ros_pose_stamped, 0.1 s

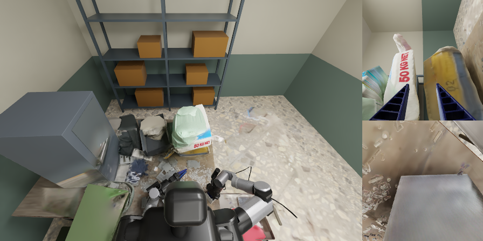R 241 -252 25, -12 16 -98, -84 -54 1, 0. L 389 -69 203, 53 -85 0, 1 0 -100, 38. Camera -60 0 1253, 69 -4 -72, -5 -100 1
right_pose: {position: {x: 0.2410, y: -0.2516, z: 0.0252}, orientation: {x: -0.874, y: 0.475, z: 0.091, w: 0.044}}
right_gripper: {position: 0.0000}
left_pose: {position: {x: 0.3886, y: -0.0689, z: 0.2033}, orientation: {x: -0.192, y: 0.681, z: -0.679, w: 0.196}}
left_gripper: {position: 0.0382}

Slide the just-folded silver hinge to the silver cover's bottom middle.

right_pose: {position: {x: 0.2433, y: -0.2557, z: 0.0244}, orientation: {x: -0.874, y: 0.476, z: 0.089, w: 0.042}}
left_pose: {position: {x: 0.3886, y: -0.0689, z: 0.2035}, orientation: {x: -0.192, y: 0.681, z: -0.679, w: 0.195}}
left_gripper: {position: 0.0385}
